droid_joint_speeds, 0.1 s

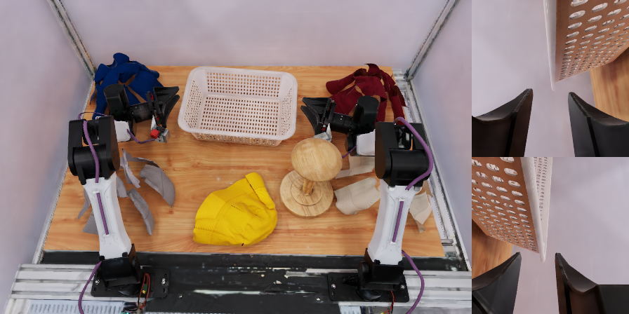R joints -2 129 66 52 -72 -100, 512 -171 107, 33 94 -5, 1 5 100, 37. L joints 9 134 79 39 79 109, 551 233 109, 35 -94 -5, 3 7 -100, 38. Camera -170 13 951, 51 3 -86, 2 -100 -2

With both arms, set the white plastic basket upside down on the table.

[0.00, 0.00, 0.00, 0.00, 0.00, 0.00, 0.59, 0.00, 0.02, -0.05, 0.25, -0.03, -0.15, 0.58]
